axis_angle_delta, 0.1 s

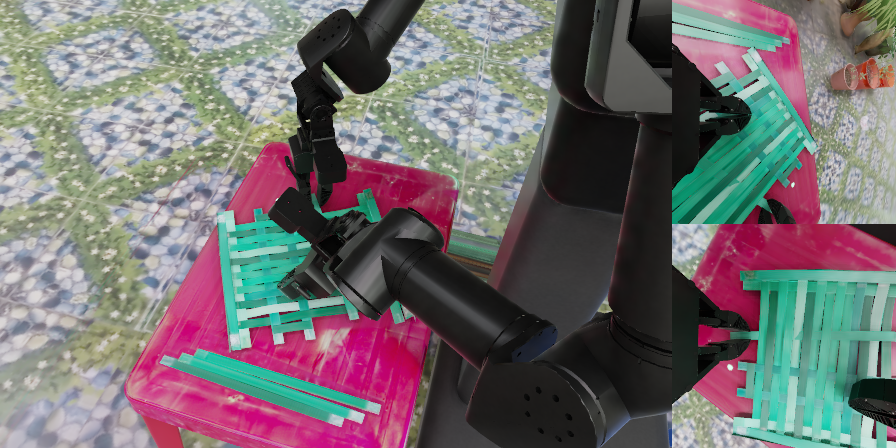R 392 -104 19, 1 1 -100, 83 55 1, 13. L 363 110 25, 58 -9 -81, -15 -99 -1, 0. Camera 127 585 767, 20 -64 -74, -95 -31 1

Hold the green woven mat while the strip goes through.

right position: -0.2 0.1 0.0; rotation: -0.22 0.72 0.66 0.2; gripper: 0.0
left position: -0.3 -0.2 -0.2; rotation: -0.28 0.89 -0.37 0.7
